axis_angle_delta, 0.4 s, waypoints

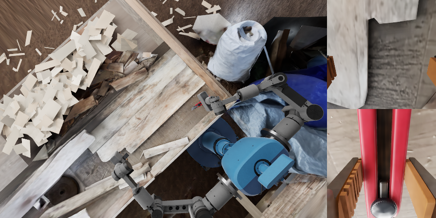R 393 -103 58, 1 0 -100, -98 19 -1, 29. L 514 584 105, 17 0 -99, -99 0 -17, 67. Camera 523 173 1306, 3 -3 -100, -69 -72 0

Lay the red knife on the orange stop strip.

right position: 1.5 -5.5 -0.8; rotation: 0.01 0.01 -1.00 27.1; gripper: 1.5
left position: 0.0 0.0 0.0; gripper: 6.8
